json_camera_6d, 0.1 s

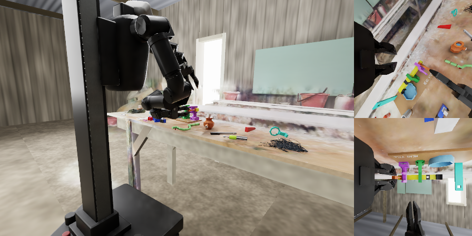R 80 -51 1236, 79 -11 61, 0 -98 -17, 12. L 134 -220 1318, 45 83 33, -87 32 38, 26. Camera 258, 0 -98 -18
{"right": {"position": [0.080, -0.051, 1.236], "rotation": [-0.618, -0.136, 0.775, 0.000, -0.985, -0.173], "gripper": 0.012}, "left": {"position": [0.134, -0.220, 1.318], "rotation": [-0.211, 0.454, -0.866, -0.867, 0.323, 0.381], "gripper": 0.026}}

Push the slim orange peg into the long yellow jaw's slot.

{"right": {"position": [0.082, -0.051, 1.239], "rotation": [-0.620, -0.136, 0.773, 0.001, -0.985, -0.173], "gripper": 0.000}, "left": {"position": [0.134, -0.220, 1.318], "rotation": [-0.211, 0.452, -0.867, -0.866, 0.324, 0.380], "gripper": 0.026}}
